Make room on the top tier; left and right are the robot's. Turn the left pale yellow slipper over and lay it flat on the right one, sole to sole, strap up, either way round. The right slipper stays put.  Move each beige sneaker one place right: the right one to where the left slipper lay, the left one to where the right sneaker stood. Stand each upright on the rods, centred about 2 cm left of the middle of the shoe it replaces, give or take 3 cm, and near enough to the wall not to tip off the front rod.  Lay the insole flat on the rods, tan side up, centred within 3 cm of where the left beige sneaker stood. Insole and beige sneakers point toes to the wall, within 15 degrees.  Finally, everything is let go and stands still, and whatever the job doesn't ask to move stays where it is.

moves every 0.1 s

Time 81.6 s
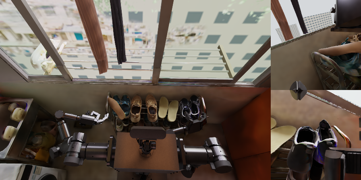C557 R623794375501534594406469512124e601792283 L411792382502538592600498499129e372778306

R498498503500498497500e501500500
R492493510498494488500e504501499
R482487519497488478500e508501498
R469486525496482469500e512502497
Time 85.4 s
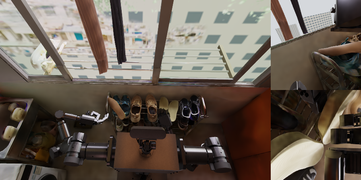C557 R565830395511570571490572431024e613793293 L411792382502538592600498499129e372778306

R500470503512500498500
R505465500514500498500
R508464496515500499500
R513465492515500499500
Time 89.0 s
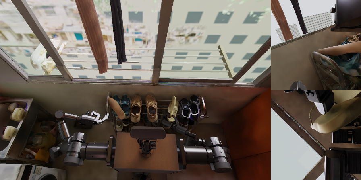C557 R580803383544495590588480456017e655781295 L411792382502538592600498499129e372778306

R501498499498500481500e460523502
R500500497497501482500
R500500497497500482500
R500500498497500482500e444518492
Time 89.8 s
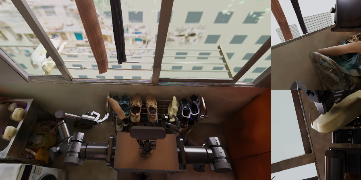C557 R580803381535481592563432462017e616793296 L411792382502538592600498499129e372778306

R500502498497500481500e462499499
R500502498497500482500
R500503499496499482500
R500501500497499483500
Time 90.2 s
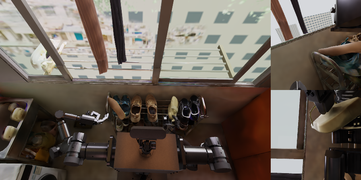C557 R580804381528478593542415467017e604792298 L411792382502538592600498499129e372778306

R500502499497500485500e477497497
R500502499497500489500e479497493
R500501500498500490500
R500502499498500489500
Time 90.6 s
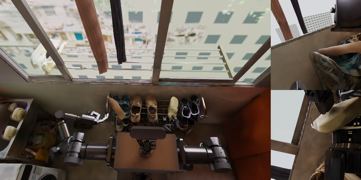C557 R580805380524477595528408471017e598791298 L411792382502538592600498499129e372778306

R500503499498499488500e484497495
R500501500499499493500e484497489
R499501499499500493500
R500502499498500489500
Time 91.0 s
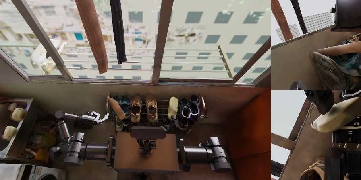C557 R580806380519477596515405474017e592790296 L411792382502538592600498499129e372778306

R500502500497500488500
R500501500498500493500e484496490
R500501500499499493500e483496485
R500502498499500490500
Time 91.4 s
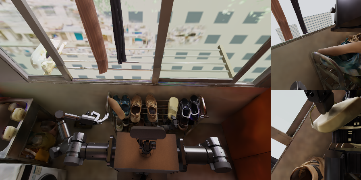C557 R579807380514478597499402478017e586788294 L411792382502538592600498499129e372778306

R500502499498500488500
R501501500498500493500
Re491497491
Re492498490
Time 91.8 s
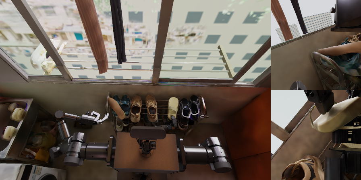C557 R580807380512480597491402481017e584787294 L411792382502538592600498499129e372778306

hold
hold
hold
hold
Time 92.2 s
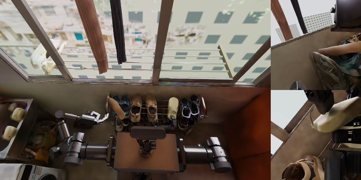C557 R580808380512480597491402481017e583787294 L411792382502538592600498499129e372778306

hold
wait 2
R501505496497500500500
R503510493494501500500
R504511493493502501500
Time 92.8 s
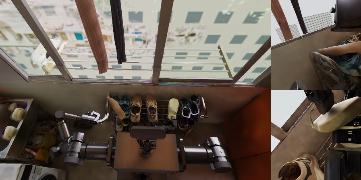C557 R580809379513483598490402484017e583787293 L411792382502538592600498499129e372778306

R504511493492501501500e487495490
R503507495495501500500e487494489
R502508495495502501500
R503511494493501501500
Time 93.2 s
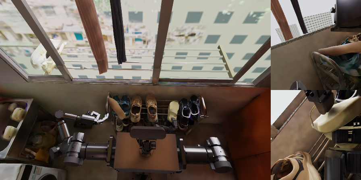C557 R582814375515494599492400496017e579785290 L411792382502538592600498499129e372778306

R504511493493501501500
R504511493492501501500
R502506496495501501500
R500507499494500502500
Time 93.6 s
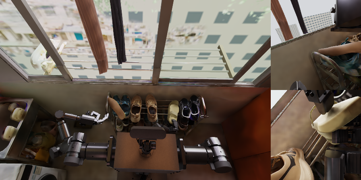C557 R583818373516505599494400506017e578784291 L411792382502538592600498499129e372778306

R501512500490500503500
R501511500491501503500
R500511501493501503500
R500513502493500503500
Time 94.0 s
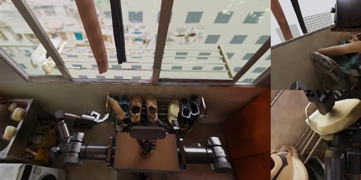C557 R584823373517517597499402518017e576782295 L411792382502538592600498499129e372778306

R500513503493500504500
R500512503494501504500
R500507502497500502540
R500502501499500501540
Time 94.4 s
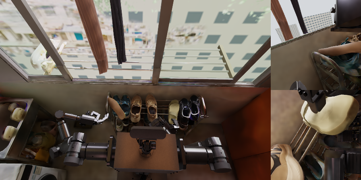C557 R584827374517525595503403524042e576781298 L411792382502538592600498499129e372778306

R500500500500500500530
R499500500500500500518
R500501500499500500507
hold
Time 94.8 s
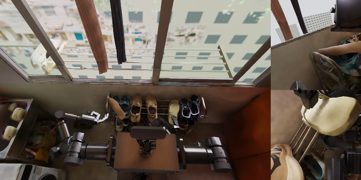C557 R584827375517525595503403525065e576781298 L411792382502538592600498499129e372778306

hold
hold
R498500494500501500500
R497500488
R497500487501501500500
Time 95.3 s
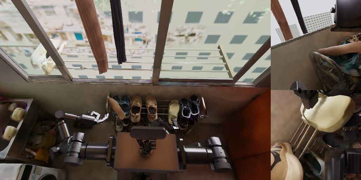C557 R583827372517525595503403525066e575781297 L411792382502538592600498499129e372778306

R496500489501502500500e503504494
R497501490e504503497
R497501491500501500500
R497500492
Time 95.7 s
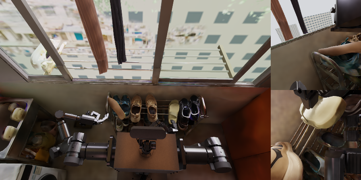C557 R581827368519524595504403524066e575782294 L411792382502538592600498499129e372778306

R499500495
R499489488501502500470
R499478479502504499470
R500488485501502499510
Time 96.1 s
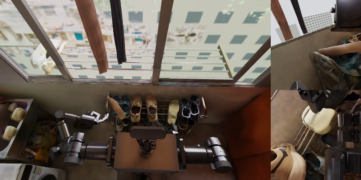C557 R580822362522522595504402522034e574782290 L411792382502538592600498499129e372778306

R500498496
hold
hold
hold
R503500506
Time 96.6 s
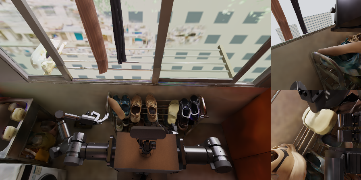C557 R581821361523522595504402522035e574782290 L411792382502538592600498499129e372778306

R505500511499501501500
R506500512
R506500512
R505500509
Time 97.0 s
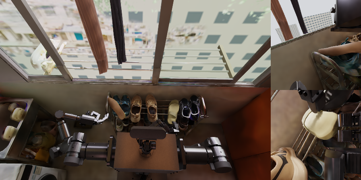C557 R583821366524522594505403522035e575782293 L411792382502538592600498499129e372778306

R504499510
R503499513
R504500514
R504500513
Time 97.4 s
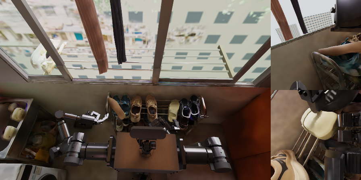C557 R585821370524522594505403522035e575781297 L411792382502538592600498499129e372778306

R503500510
R495490495505504504514
R488480483509509509514
R489479487509510510512
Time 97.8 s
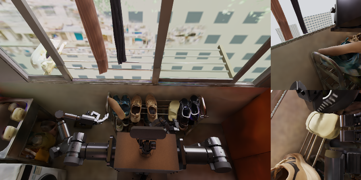C557 R583816369530516594514402512049e573781294 L411792382502538592600498499129e372778306

R492480495510509510508
R494480500510509511509
R495480503509509511507
R497481506508509512508
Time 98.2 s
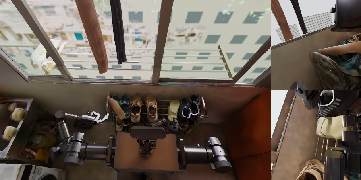C557 R580807370541508591530405494061e570779291 L411792382502538592600498499129e372778306

R498482508508508513506
R498483509508508513507e499499506
R499483509508508513506e501500508
R498482510507508514506
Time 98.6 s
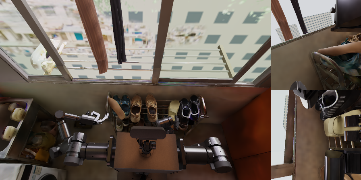C557 R580799373551506586546414478070e568777293 L411792382502538592600498499129e372778306

R498483510507509514505
R497483510507509514500e500498510
R498484510506509514500e503500513
R498484510505508513500
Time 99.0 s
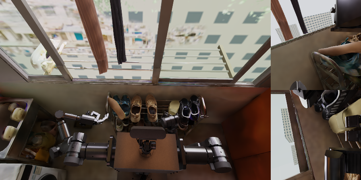C557 R579792378562509578559428462072e567776297 L411792382502538592600498499129e372778306

R497485510505509513500
R497485510505510513500e502499512
R497484510506510513500e504500512
R497484510506509513500
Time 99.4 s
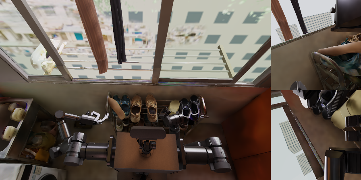C557 R578786382571516569564445447072e567775301 L411792382502538592600498499129e372778306

R497485510505509513500
R499491506503505508500e503500507
R500498501e504502504
hold
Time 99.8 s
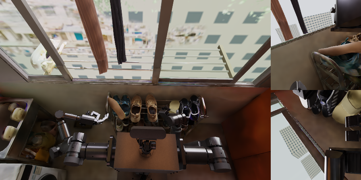C557 R578782384573520565565454440072e567774303 L411792382502538592600498499129e372778306

hold
hold
R499500501e500500501
R498500504501501501500e501501500
R496501507502503503500e502502499
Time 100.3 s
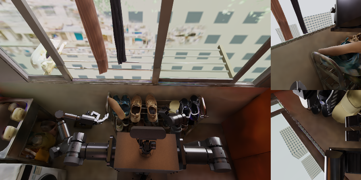C557 R577782385574520564565456439072e568775303 L411792382502538592600498499129e372778306

R494501509503504504500e503503497
R492502512504504505500e505505496
R490503514505505507500e506506495
R488503515506506509500e507507494
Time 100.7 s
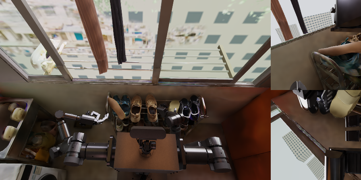C557 R574783391577523560564466431073e570777302 L411792382502538592600498499129e372778306

R486505515506506510500e508507494
R483506516505506512500e509508494
R481507516505507514500e509508494
R479507515506507515500e510508492
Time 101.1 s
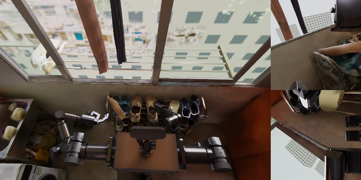C557 R567785398578533554560485422073e573780299 L411792382502538592600498499129e372778306

R477509513505506517500e511509492
R476509512503506519500e511508493
R476510511503506520500e511508493
R476510509502505521500e512508491
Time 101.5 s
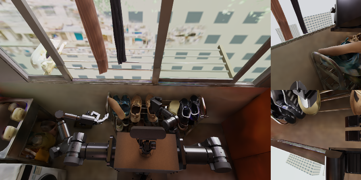C557 R557789403570552549554507416073e578783295 L411792382502538592600498499129e372778306

R475511506501505523500e512508491
R476510505501505523500e512507491
R478509503500505523500e512507491
R480509501498505523500e512506492
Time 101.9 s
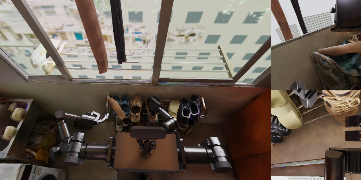C557 R547793405551574544540525412073e583786291 L411792382502538592600498499129e372778306

R482507501498504523500e512506493
R484506500499504522500e512505492
R487506499498504521500e511505492
R490504499498503520500e510504493
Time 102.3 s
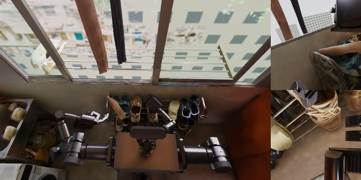C557 R541796405529587541527534410073e587788288 L411792382502538592600498499129e372778306

R492502499498503519500e509503494
R494502498498503517500e509503494
R496501498499502515500e508503495
R498501499499502512500e506502496
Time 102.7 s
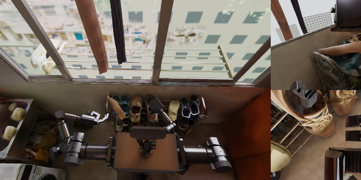C557 R538796404504592538512537408073e591790285 L411792382502538592600498499129e372778306

R499501499498502510500e505501497
R500501499499501506500e504501498
R500501500500500503500e502501498
Re500500499
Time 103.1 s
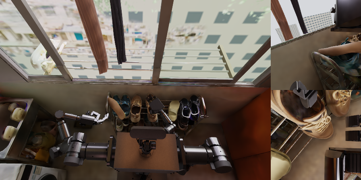C557 R537797404497593537508537408073e593790285 L411792382502538592600498499129e372778306

hold
hold
hold
hold
R500505502
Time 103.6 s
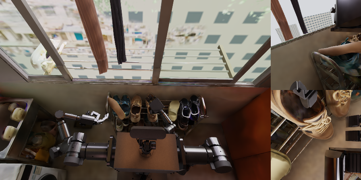C557 R537798404496593537508537408073e593790285 L411792382502538592600498499129e372778306

R500511504
R500513504500501501500
R500513505
R500512504
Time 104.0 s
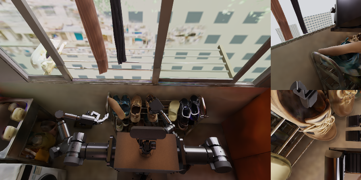C557 R537803406496593537507537407073e594791286 L411792382502538592600498499129e372778306

R500511504
R500511505
R500510505
R499509504
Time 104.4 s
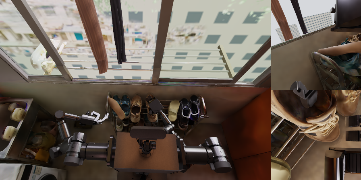C557 R537808408496593537507537407073e596791289 L411792382502538592600498499129e372778306

R499508503
R500507503
R500506503
R500503502500500500460
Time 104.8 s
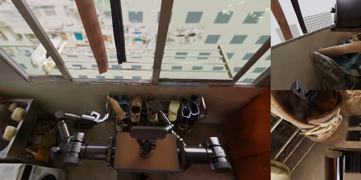C557 R537811409496593537507537408049e597791290 L411792382502538592600498499129e372778306

R500501500500500500460
R500501500500500500474
R500500500500500500468
hold
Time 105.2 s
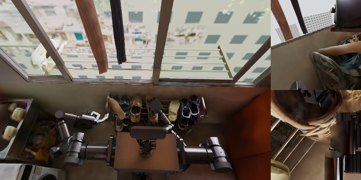C557 R537810409496593538507538408000e598791290 L411792382502538592600498499129e372778306

hold
hold
R500486500504500500500
R500473501509501500500
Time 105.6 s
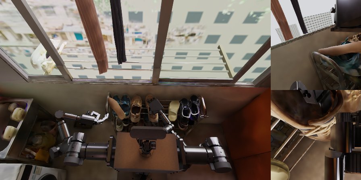C557 R537808409497592540507540409000e598791290 L411792382502538592600498499129e372778306

R500482501506501501500
R500495500
hold
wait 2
R525502502500504500500e508502492
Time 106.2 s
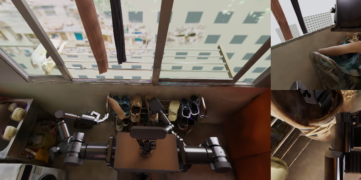C557 R539805409496590543506543410000e599792288 L411792382502538592600498499129e372778306

R572503502500512501500e523504478
R579502500501513501500e525504475
R537501498501506501500e512501488
R506499500
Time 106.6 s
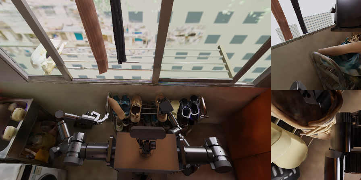C557 R562806408501590544494544410000e606793281 L411792382502538592600498499129e372778306

hold
hold
hold
hold
R500506500500501499500
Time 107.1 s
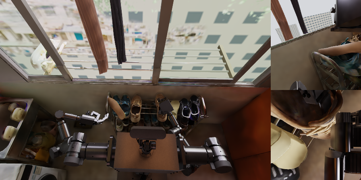C557 R561806408501590544493544410000e605793281 L411792382502538592600498499129e372778306

R501512499501503498500
R500513499501503498500
R500506500500502499540
R500501500500501500540
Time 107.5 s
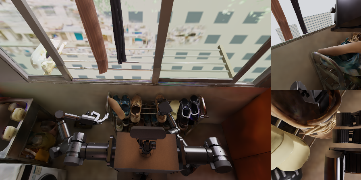C557 R561810408504589545491545411028e603792281 L411792382502538592600498499129e372778306

R500500500500500500540
R500501500500500500530
R500500500500500500514
hold
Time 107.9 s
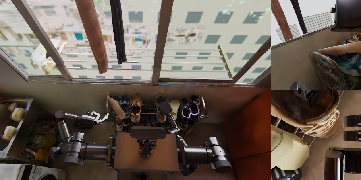C557 R561809408504589545491545411065e603792281 L411792382502538592600498499129e372778306

hold
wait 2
R499482491500500500508
R499465482500500500508
R498460479
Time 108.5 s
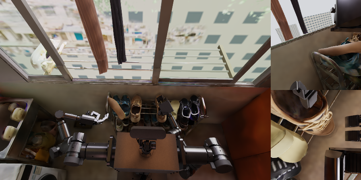C557 R561801405505589546491546412072e600791276 L411792382502538592600498499129e372778306

R499460479
R499479487
R500496497
hold
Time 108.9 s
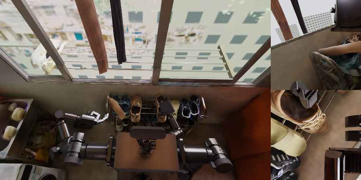C557 R560791400504589546490546412072e594789271 L411792382502538592600498499129e372778306

hold
hold
R496502501e498500502
R483506503499498500500e492499506
R467510506498497500500e484497511
